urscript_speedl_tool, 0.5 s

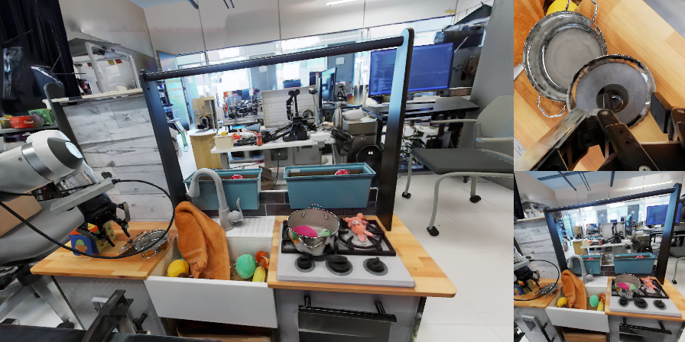R -458 371 517, 34 94 -10, -77 22 -60, 42. Camera 423, -4 35 93, 99 11 0

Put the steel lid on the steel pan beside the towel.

speedl(in_tool([0.000, 0.000, 0.017, 0.05, 0.03, -0.10]), a=5)
rq_move(135)
